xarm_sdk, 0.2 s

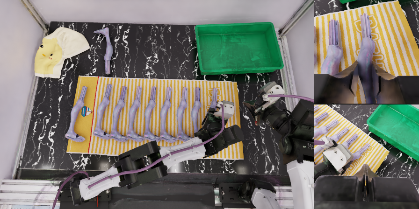R 301 -271 200, 75 49 -44, 58 -81 10, 0. L 310 -193 29, 88 -17 -44, -22 -98 -5, 26. Camera 63 40 911, 31 0 -95, 1 -100 1
right.set_servo_cartesian([301.4, -271.3, 200.1, 167.3, -63.3, 47.3])
right.set_gripper_position(0)
left.set_servo_cartesian([309.8, -192.7, 29.5, -174.1, -63.5, -17.8])
left.set_gripper_position(258)

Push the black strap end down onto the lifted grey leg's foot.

right.set_servo_cartesian([301.4, -271.2, 200.0, 167.3, -63.3, 47.3])
left.set_servo_cartesian([310.0, -192.4, 29.6, -174.1, -63.5, -17.8])
left.set_gripper_position(451)
